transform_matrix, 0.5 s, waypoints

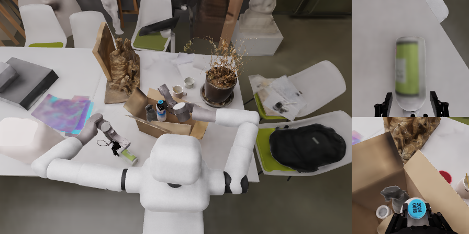R 498 101 258, 60 51 -62, 63 -78 -3, 30. L 247 348 74, -28 -22 -93, -83 55 11, 68. Camera -140 2 1215, 49 0 -87, 3 -100 1
right matrix: 0.497 0.627 0.599 0.498 0.372 -0.778 0.506 0.101 0.784 -0.029 -0.620 0.258; gripper: 0.030
left matrix: -0.484 -0.830 -0.277 0.247 -0.807 0.546 -0.225 0.348 0.338 0.115 -0.934 0.074; gripper: 0.068

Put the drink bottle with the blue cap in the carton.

right matrix: 0.499 0.628 0.597 0.498 0.372 -0.777 0.507 0.102 0.783 -0.031 -0.621 0.243; gripper: 0.000
left matrix: -0.484 -0.830 -0.277 0.247 -0.807 0.546 -0.226 0.348 0.339 0.114 -0.934 0.074; gripper: 0.069
